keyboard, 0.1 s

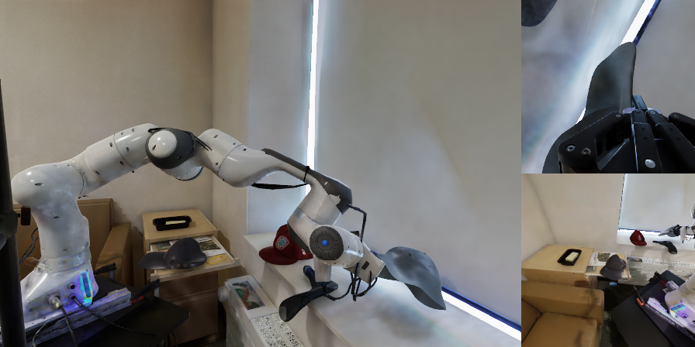R 328 340 762, 55 40 73, -2 -87 49, 1. Camera 521, 0 12 99, 100 -2 0

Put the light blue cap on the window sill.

> f6 x1
